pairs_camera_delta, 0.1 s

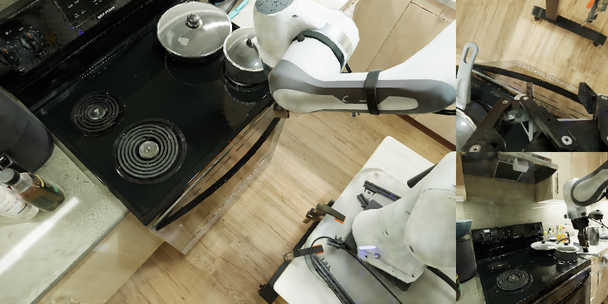R 159 -126 786, 25 36 90, -30 91 -28, 61. Camera 866, 0 -41 -91

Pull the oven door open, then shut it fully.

position x=-13 y=+28 z=+11 rotation rx=+3.2 ry=-3.1 rz=-9.0 grip=-5
